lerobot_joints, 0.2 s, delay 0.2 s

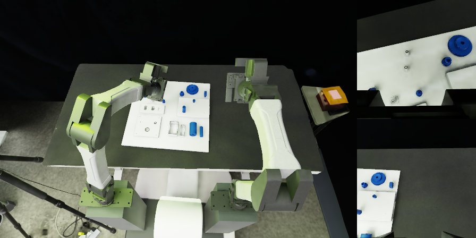R joints 0 72 70 -42 1 0, 334 -249 217, 72 -1 -69, -1 -100 1, 73. L joints -23 108 77 -19 -4 -4, 431 77 76, 62 -19 -76, -30 -95 0, 27. Camera -172 -42 878, 52 3 -85, 3 -100 -1
{"right_j1.pos": 0.4, "right_j2.pos": 72.5, "right_j3.pos": 70.4, "right_j4.pos": -41.6, "right_j5.pos": 0.9, "right_j6.pos": 0.4, "right_grip.pos": 99, "left_j1.pos": -22.9, "left_j2.pos": 107.6, "left_j3.pos": 76.6, "left_j4.pos": -18.6, "left_j5.pos": -3.8, "left_j6.pos": -4.2, "left_grip.pos": 36}

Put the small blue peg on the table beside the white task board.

{"right_j1.pos": 0.4, "right_j2.pos": 72.5, "right_j3.pos": 70.4, "right_j4.pos": -41.6, "right_j5.pos": 0.9, "right_j6.pos": 0.4, "right_grip.pos": 99, "left_j1.pos": -23.4, "left_j2.pos": 112.3, "left_j3.pos": 78.2, "left_j4.pos": -17.4, "left_j5.pos": -3.0, "left_j6.pos": -3.6, "left_grip.pos": 35}
